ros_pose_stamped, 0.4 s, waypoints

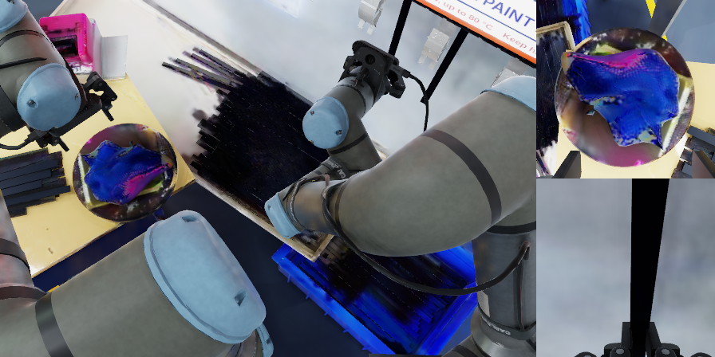R 647 -192 928, 71 -49 -50, -55 -84 5, 14. L 437 368 1017, -12 -10 -99, -65 76 0, 88. Camera 44 39 1903, 33 1 -94, 2 -100 0
right_pose: {position: {x: 0.6466, y: -0.1923, z: 0.9275}, orientation: {x: 0.834, y: -0.234, z: 0.473, w: 0.164}}
right_gripper: {position: 0.0142}
left_pose: {position: {x: 0.4372, y: 0.3678, z: 1.0170}, orientation: {x: 0.343, y: -0.936, z: 0.027, w: 0.074}}
left_gripper: {position: 0.0876}

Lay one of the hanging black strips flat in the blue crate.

right_pose: {position: {x: 0.5519, y: -0.1967, z: 0.7267}, orientation: {x: 0.909, y: 0.023, z: 0.268, w: 0.319}}
right_gripper: {position: 0.0000}
left_pose: {position: {x: 0.4371, y: 0.3678, z: 1.0167}, orientation: {x: 0.343, y: -0.936, z: 0.027, w: 0.073}}
